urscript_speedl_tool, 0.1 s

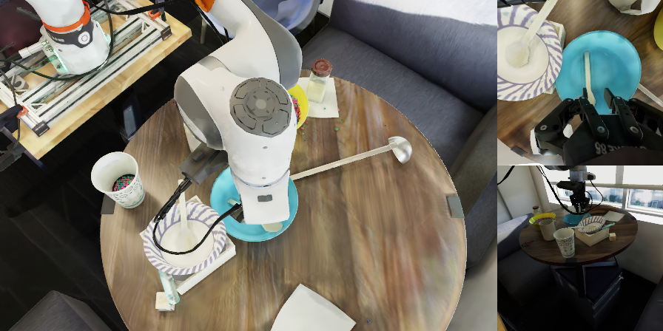R 22 691 273, 2 100 6, 63 -6 77, 37. Camera 786, 0 89 46, 100 0 0

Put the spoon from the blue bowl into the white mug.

speedl(in_tool([0.004, 0.001, 0.001, 0.00, 0.00, 0.00]), a=5)
rq_move(149)
